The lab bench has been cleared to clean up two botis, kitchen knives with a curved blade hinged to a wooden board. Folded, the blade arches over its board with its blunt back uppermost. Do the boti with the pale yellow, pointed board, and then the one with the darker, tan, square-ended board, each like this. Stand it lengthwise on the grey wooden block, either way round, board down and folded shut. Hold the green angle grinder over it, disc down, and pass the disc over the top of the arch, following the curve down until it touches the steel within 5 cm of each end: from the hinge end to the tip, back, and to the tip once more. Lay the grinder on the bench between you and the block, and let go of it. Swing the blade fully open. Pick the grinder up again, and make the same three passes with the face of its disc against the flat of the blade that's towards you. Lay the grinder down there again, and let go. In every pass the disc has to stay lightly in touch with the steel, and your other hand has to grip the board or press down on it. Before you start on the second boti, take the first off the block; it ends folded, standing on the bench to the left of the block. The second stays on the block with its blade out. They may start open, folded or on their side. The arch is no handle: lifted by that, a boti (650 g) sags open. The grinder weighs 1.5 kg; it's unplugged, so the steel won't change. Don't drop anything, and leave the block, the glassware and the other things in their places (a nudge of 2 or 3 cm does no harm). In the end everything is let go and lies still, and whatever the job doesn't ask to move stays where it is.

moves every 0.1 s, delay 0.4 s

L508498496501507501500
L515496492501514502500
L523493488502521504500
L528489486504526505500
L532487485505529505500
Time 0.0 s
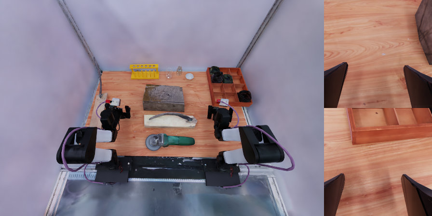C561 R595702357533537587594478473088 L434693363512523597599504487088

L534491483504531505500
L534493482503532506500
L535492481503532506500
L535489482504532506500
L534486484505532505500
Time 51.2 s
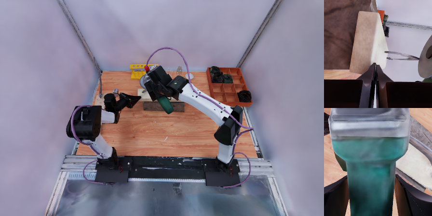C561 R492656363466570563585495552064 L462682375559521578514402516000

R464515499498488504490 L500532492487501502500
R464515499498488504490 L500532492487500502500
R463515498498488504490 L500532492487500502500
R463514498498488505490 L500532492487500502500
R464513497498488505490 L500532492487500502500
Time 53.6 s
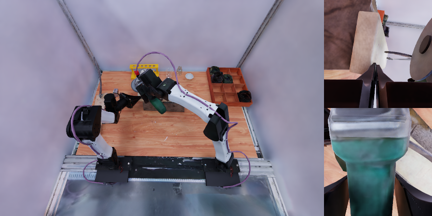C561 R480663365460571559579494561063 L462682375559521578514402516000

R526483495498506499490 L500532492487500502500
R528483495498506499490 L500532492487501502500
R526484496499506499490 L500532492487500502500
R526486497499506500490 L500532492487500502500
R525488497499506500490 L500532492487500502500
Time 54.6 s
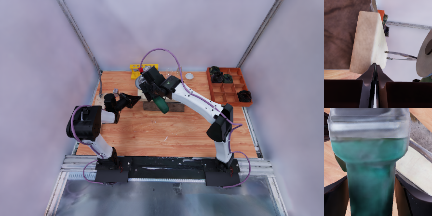C561 R487658364465571561583493555063 L462682375560521578514402516000

R519497492497503500490 L500532492487500502500
R516498494498503500490 L500532492487500502500
R516499494498503501490 L500532492487500502500
R517500494499503501490 L500532492487500502500
R518501495499504502490 L500532492487500502500
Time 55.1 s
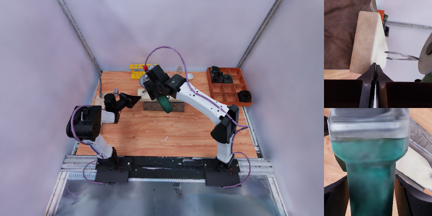C561 R492656364469571563586493550063 L462682375560521578514402516000

R520500497499505502490 L500532492487500502500
R519500500500506502490 L500532492487500502500
R518500501500506502490 L500532492487500502500
R518500500500505502490 L500532492487500502500
R512501499500503503490 L500532492487500502500
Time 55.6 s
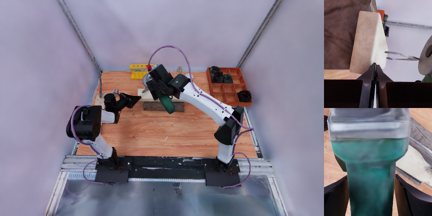C561 R496654363471571564588493547063 L462682375560521578514402516000

R512502498500503502490 L500532492487500502500
R512503499500503502490 L500532492487500502500
R512504499500504502490 L500532492487500502500
R514504499500504502490 L500532492487500502500
R516505500500505501490 L500532492487500502500
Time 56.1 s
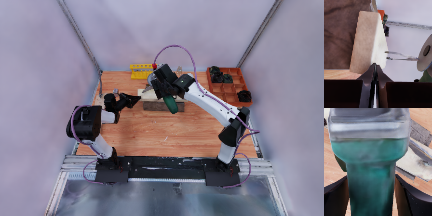C561 R502654363475571566591494542063 L462682375560521578514402516000

R516505501500505501490 L500532492487500502500
R516505501500505501490 L500532492487500502500
R516506500500505501490 L500532492487500502500
R515506499500504501490 L500532492487500502500
R515507499500505501490 L500532492487500502500
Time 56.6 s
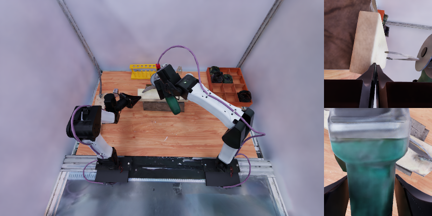C561 R506654362477571567592494539063 L462682375560521578514402516000

R514508499500505501490 L500532492487500502500
R514509498500505501490 L500532492487500502500
R514510498500505500490 L500532492487500502500
R515510497500506500490 L500532492487500502500
R516511498500506500490 L500532492487500502500
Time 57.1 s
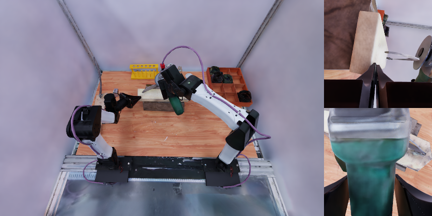C561 R512654362481571568594494533063 L462682375560521578514402516000

R516512498500506500490 L500532492487500502500
R517512498500506499490 L500532492487500502500
R517513498500507499490 L500532492487500502500
R514513500500506498490 L500532492487500502500
R514513499499506498490 L500532492487500502500
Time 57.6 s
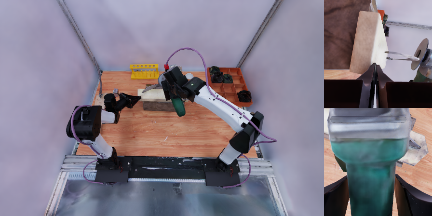C561 R515654361483571569595494529063 L462682375560521578514402516000

R515514499499506498490 L500532492487500502500
R517515498499506498490 L500532492487500502500
R520516497499507498490 L500532492487500502500
R521517497498507497490 L500532492487500502500
R521517497498507497490 L500532492487500502500
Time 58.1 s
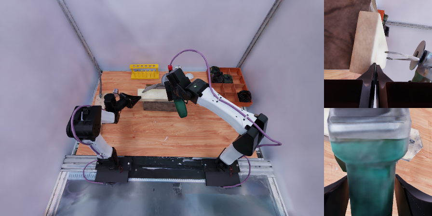C561 R519655360486570570597494525063 L462682375560521578514402516000

R521518497498507496490 L500532492487500502500
R521519496498507496490 L500532492487500502500
R520519496498507496490 L500532492487500502500
R520520496498507496490 L500532492487500502500
R520521497498507496490 L500532492487500502500
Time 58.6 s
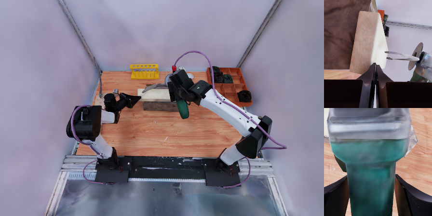C561 R523655359489570571598495520063 L462682375560521578514402516000

R520521497498507496490 L500532492487500502500
R520522497498507496490 L500532492487500502500
R520523498498508496490 L500532492487500502500
R520524498498508496490 L500532492487500502500
R521524497498508496490 L500532492487500502500
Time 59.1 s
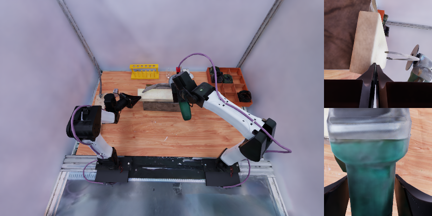C561 R527657357493570571599495515063 L462682375560521578514402516000

R521525497497508495490 L500532492487500502500
R520524497497507495490 L500532492487500502500
R520525498497507495490 L500532492487500502500
R520525497497506495490 L500532492487500502500
R520526497497506495490 L500532492487500502500
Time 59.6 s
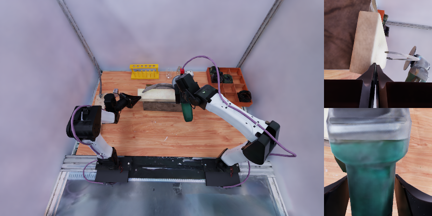C561 R531658356496569572599496509063 L462682375560521578514402516000

R520526497497507495490 L500532492487500502500
R519526498498507495490 L500532492487500502500
R519527498498507495490 L500532492487500502500
R519527497498507495490 L500532492487500502500
R520527497497507495490 L500532492487500502500
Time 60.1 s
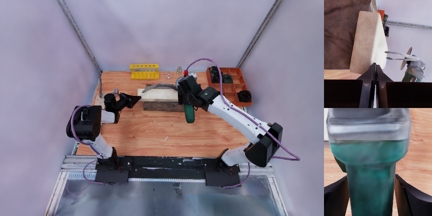C561 R535661356499570572600496504063 L462682375560521578514402516000

R518526498497506495490 L500532492487500502500
R518526498497506495490 L500532492487500502500
R518527498497506495490 L500532492487500502500
R518527498498507495490 L500532492487500502500
R516525498498506495490 L500532492487500502500
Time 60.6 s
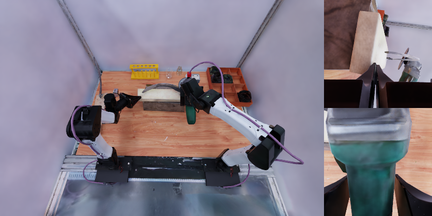C561 R539663355502569572600497500063 L462682375560521578514402516000

R511520498498504495490 L500532492487500502500
R505514498497501496490 L500532492487500502500
R501510499497500496490 L500532492487500502500
R498507499497498496490 L500532492487500502500
R496504498497497497490 L500532492487500502500
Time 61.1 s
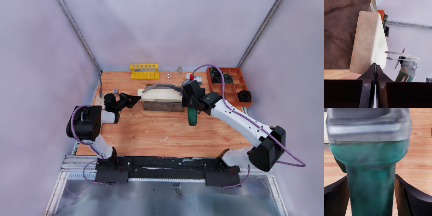C561 R542667354505570572600497496063 L462682375560521578514402516000

R494501499497496497490 L500532492487500502500
R492499499496495497490 L500532492487500502500
R489497499496494498490 L500532492487500502500
R488498498496494498490 L500532492487500502500
R485502497495493497490 L500532492487500502500
R484506496493492496490 L500532492487500502500
R484508496493491496490 L500532492487500502500
R483509498493491496490 L500532492487500502500
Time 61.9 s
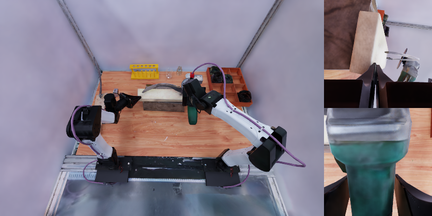C561 R541663355504568573600498496063 L462682375560521578514402516000

R482511499493491495490 L500532492487500502500
R481512499492491495490 L500532492487500502500
R480512500492491495490 L500532492487500502500
R479512500492491495490 L500532492487500502500
R482514500492492495490 L500532492487500502500
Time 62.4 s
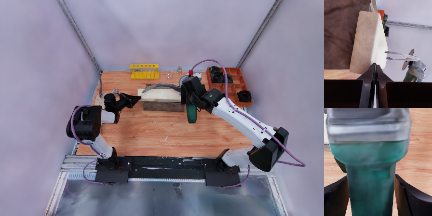C561 R538659355500567574600499501063 L462682375560521578514402516000

R482514500493492495490 L500532492487500502500
R481515499493492496490 L500532492487500502500
R480515500493491495490 L500532492487500502500
R478515500493491496490 L500532492487500502500
R477514501493490496490 L500532492487500502500
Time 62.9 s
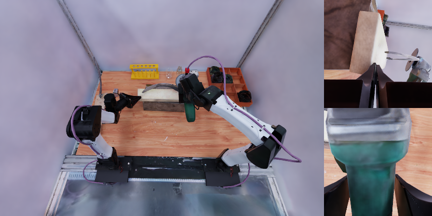C561 R534655355497568573600498506063 L462682375560521578514402516000

R477514502493490496490 L500532492487500502500
R477513501493490496490 L500532492487500502500
R477513501493490496490 L500532492487500502500
R477514501494490496490 L500532492487500502500
R477515502494490497490 L500532492487500502500
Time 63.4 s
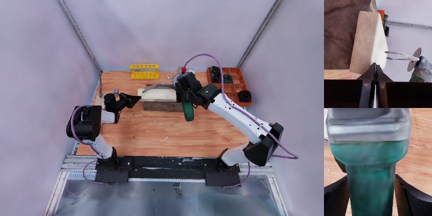C561 R531654356494568573599497511063 L462682375560521578514402516000

R476516502494490497490 L500532492487500502500
R475516503494491498490 L500532492487500502500
R474515504495491498490 L500532492487500502500
R474514504496490498490 L500532492487500502500
R474514504496490499490 L500532492487500502500
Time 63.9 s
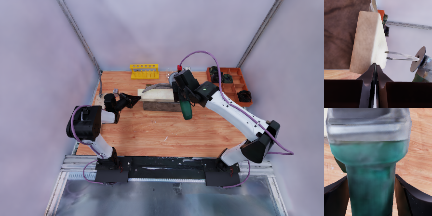C561 R527652357490569572599497517063 L462682375560521578514402516000

R473513504496490499490 L500532492487500502500
R471512506497490500490 L500532492487500502500
R470511506497490500490 L500532492487500502500
R473511505497491500490 L500532492487500502500
R472511505497491501490 L500532492487500502500
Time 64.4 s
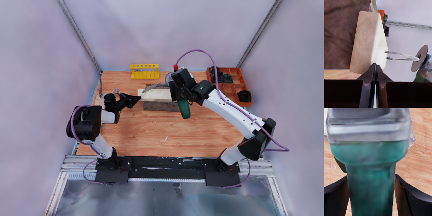C561 R523652358487569571598496521063 L462682375560521578514402516000

R472511505497490501490 L500532492487500502500
R470512506497490501490 L500532492487500502500
R468512506498489501490 L500532492487500502500
R467512506498489501490 L500532492487500502500
R466511506498488502490 L500532492487500502500
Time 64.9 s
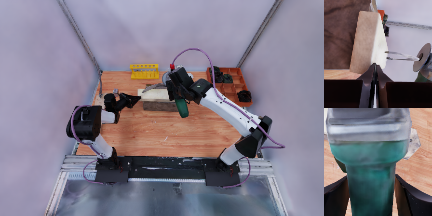C561 R520652359484569570597496526063 L462682375560521578514402516000

R465510507498488502490 L500532492487500502500
R465508508498489503490 L500532492487500502500
R466507507499489503490 L500532492487500502500
R466509505499489503490 L500532492487500502500
R466510503499489503490 L500532492487500502500
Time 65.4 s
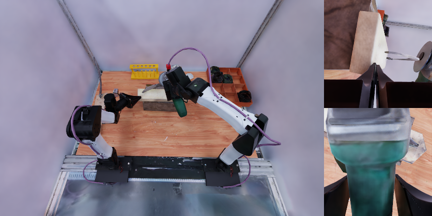C561 R516653359481570569595495531063 L462682375560521578514402516000

R465511503498489503490 L500532492487500502500
R463511504498489503490 L500532492487500502500
R462510504499489503490 L500532492487500502500
R463510503499489503490 L500532492487500502500
R464510502499489504490 L500532492487500502500
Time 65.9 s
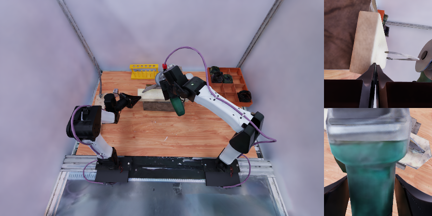C561 R512653360478570568593495535063 L462682375560521578514402516000

R463510503499489504490 L500532492487500502500
R465509503499490504490 L500532492487500502500
R465508504499490504490 L500532492487500502500
R464508503499489504490 L500532492487500502500
R464508503499489504490 L500532492487500502500
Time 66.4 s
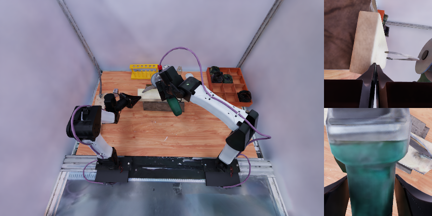C561 R507654360475570566591495540063 L462682375560521578514402516000

R463508502499489504490 L500532492487500502500
R462509502499488504490 L500532492487500502500
R462510501499488504490 L500532492487500502500
R462509501499488504490 L500532492487500502500
R463509501499489504490 L500532492487500502500
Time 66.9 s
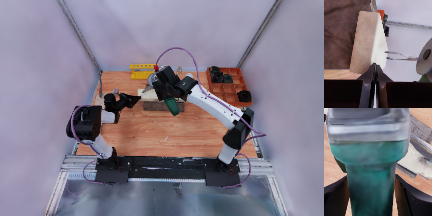C561 R503655361472570565590495544063 L462682375560521578514402516000

R463510501498489504490 L500532492487500502500
R463510501498488504490 L500532492487500502500
R463511500498488504490 L500532492487500502500
R463511500498488503490 L500532492487500502500
R463512499498488503490 L500532492487500502500
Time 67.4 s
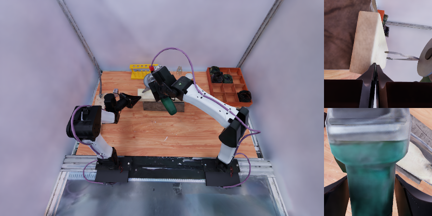C561 R498655362469570564588495548063 L462682375560521578514402516000

R462512498498488504490 L500532492487501502500
R464512497498488504490 L500532492487500502500
R465511498498488504490 L500532492487500502500
R464510499499488504490 L500532492487500502500
R464511500499488504490 L500532492487500502500
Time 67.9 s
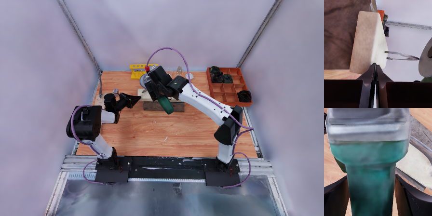C561 R492657363466570563585495552063 L462682375560521578514402516000

R464511499499488505490 L500532492487500502500
R464511499499488505490 L500532492487500502500
R463511499499488505490 L500532492487501502500
R462511499499488505490 L500532492487501502500
R462511499499488506490 L500532492487500502500
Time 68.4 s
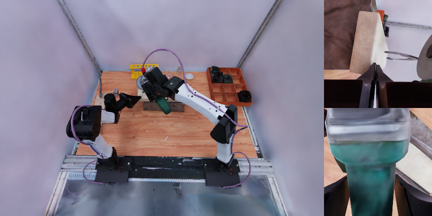C561 R488659363464571561583494556063 L462682375560521578514402516000

R463510498499488506490 L500532492487500502500
R464509498499488506490 L500532492487500502500
R464509499500488506490 L500532492487500502500
R463509499500488506490 L500532492487500502500
R466508498500489506490 L500532492487501502500
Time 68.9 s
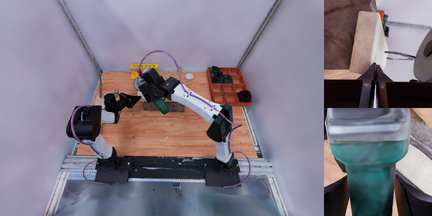C561 R484662364462572559580494559063 L462682375560521578514402516000

R469501497500490507490 L500532492487501502500
R472495496501491508490 L500532492487500502500
R473490495501491509490 L500532492487500502500
R474486495502491509490 L500532492487500502500
R474482495503491509490 L500532492487500502500
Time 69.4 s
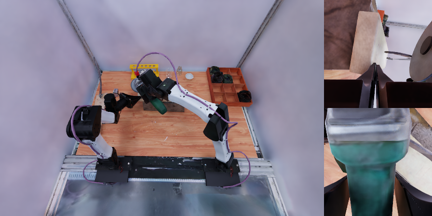C561 R480664364461572558578493562063 L462682375560521578514402516000

R474478494503491510490 L500532492487500502500
R474475494504491511490 L500532492487501502500
R475473494504492511490 L500532492487501502500
R477475494504492510490 L500532492487500502500
R479471494504492510490 L500532492487500502500
R481468494504493510490 L500532492487500502500
R482465494504494510490 L500532492487500502500
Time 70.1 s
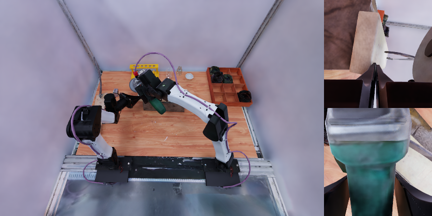C561 R479663364459570558577493563063 L462682375560521578514402516000

R484463493504494509490 L500532492487500502500
R486465492503494508490 L500532492487501502500
R488467491502495507490 L500532492487501502500
R490470490502495506490 L500532492487500502500
R491476491501495505490 L500532492487500502500
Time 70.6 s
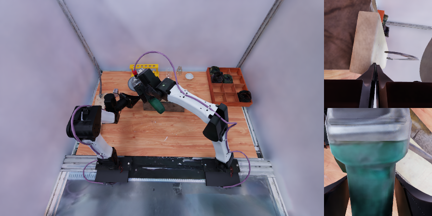C561 R477660364457569559577494563063 L462682375560521578514402516000

R490482492501495505490 L500532492487500502500
R489486492501495505490 L500532492487500502500
R488487493501495505490 L500532492487500502500
R487487493501495505490 L500532492487501502500
R487486494501495506490 L500532492487501502500
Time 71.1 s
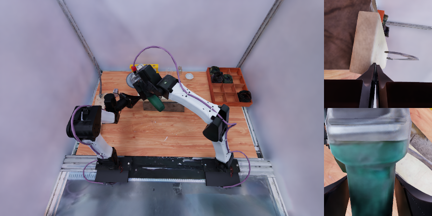C561 R477653363456566560577494563063 L462682375560521578514402516000

R487486494501495506490 L500532492487501502500
R487488496502496506490 L500532492487500502500
R489490498501496506490 L500532492487500502500
R492491500502497505490 L500532492487500502500
R494491502502498505490 L500532492487500502500
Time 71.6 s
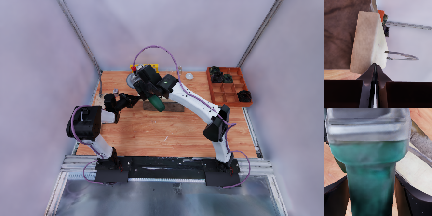C561 R478653362456567560577494564063 L462682375560521578514402516000

R496491504503500504490 L500532492487500502500
R496490505503500504490 L500532492487500502500
R497490506503500504490 L500532492487501502500
R497491506503500504490 L500532492487501502500
R500491496504495504490 L500520495492500502500
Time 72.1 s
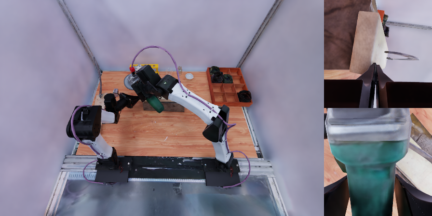C561 R475652360452567557575496567063 L462682375560521578514402516000

R504492486505490505490 L500508498496500502500
R512497475504484504490 L499505498496500502500
R517500470503481503490 L500503498496500502500
R513501473503480503490 L500501498496500502500
R509506475503480503490 L500499499497500502500
R508511475502479503490 L500498499497500502500
R508517476501479502490 L500496500
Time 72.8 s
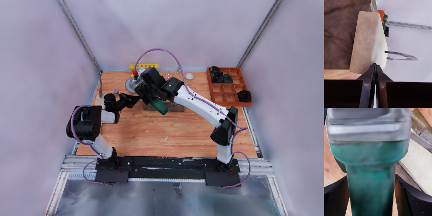C561 R481652353449568552568496573063 L462682375560521578514402516000

R511521473499479500490 L500493501
R512523472498478499490 L500489501
R511524471498478499490 L500486502
R513525468496477498490 L500480503
R514528465495477497490 L500473505503501501500
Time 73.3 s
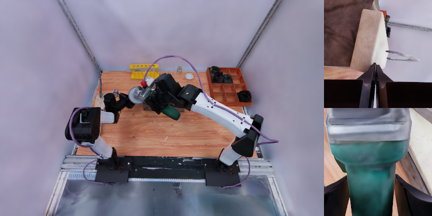C561 R492651340439568541551494586063 L462682374559524577514403520000

R516531462493476496490 L500467507505501501500
R517538460491476494490 L500461507505501501500
R518544458490476493490 L500458507505501501500
R515546461488478493490 L500460505504501501500
R512554463488480493490 L498463505504501502500
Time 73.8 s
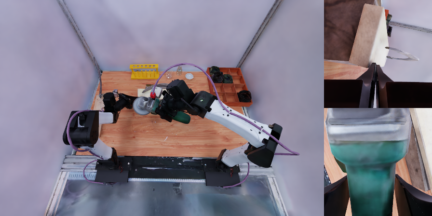C561 R501652329434569529532491594063 L462681373559527576514404524000

R509560465487482493490 L495466504503502502500
R503556471487485495490 L494473504503502502500
R497561476487487496490 L495476503507505504500
R491562480488489499490 L495479502511507506500
R487558483489491501490 L496480502513508506500
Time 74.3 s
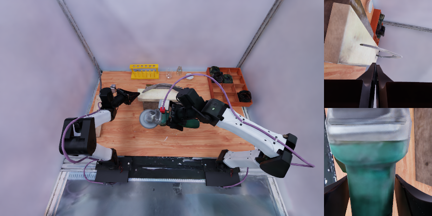C561 R511658318433572517513489599063 L462670374559525577514403521000

R487562483489492501490 L497479503517510508500
R486563483489492501490 L498479504519511509500
R485559483490493502490 L498480505520511509500
R486560482490493502490 L498480507523513510500
R486561481489493501490 L498482507525514511500
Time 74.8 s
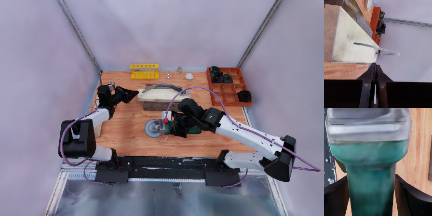C561 R516673314436576512507490599063 L461667374561525575519403517000

R487552483489493500490 L498483506521512509500
R489550483488494499490 L498482505523512510500
R490548483488494499490 L498482505525514511500
R491544482488494499490 L498483506528515513500
R494541480487494498490 L498485506530516514500
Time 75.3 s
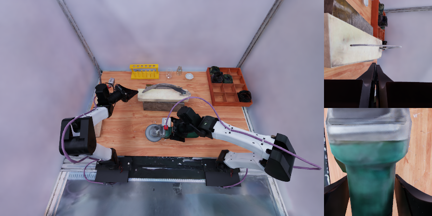C561 R515686313435575512505489599063 L460665374568519571528404499000

R496538479486494496490 L498486505530517514500
R496535480486495497490 L498485504531518514500
R496535480486495496490 L497486505531518514500
R497536479486495496490 L497487503531517515500
R498534479486494496490 L498489503531517515500
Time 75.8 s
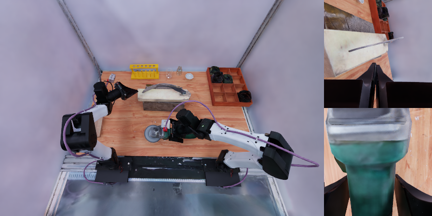C561 R513691314433573513505487599063 L460664374576512564537411474000

R499528481488495497490 L498491502530517515500
R497517486491495499490 L498494503528517514500
R494506492495497501490 L498497502526517514500
R493498496497497503490 L498499501525517513500
R493496499499498503490 L498500501524517513500
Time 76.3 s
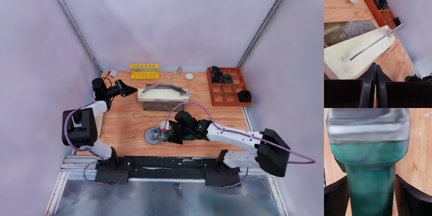C561 R513697311435576508504493600063 L461661375585506552541431441000

R495496500500499503490 L499501500524517513500
R496497502 L500503499523517513500
R498498503 L502505497522517513540
R498498503 L504507495521518512540
R499498502 L506509492520518511540
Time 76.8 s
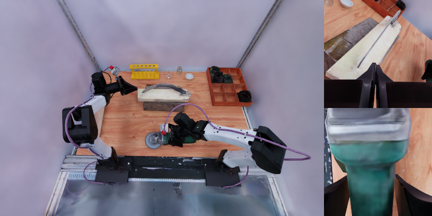C561 R513700308436577501501500600063 L461660377592507538538460416000

R499498502 L510509489519519511540
R499498502 L514509485518519510540
R499498502 L514506485517517509533
R499498502 L510505486513513507510
R499498502 L508504489512512506505
